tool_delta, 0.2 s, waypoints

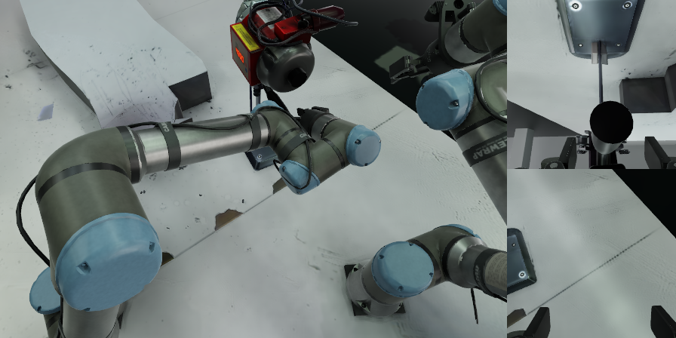R 369 496 576, -4 87 49, 100 2 5, 88. L 95 642 597, -38 54 75, -89 0 -45, 63. Camera 925, -1 84 55, 100 1 0

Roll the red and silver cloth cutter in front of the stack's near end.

L500500511500500500501
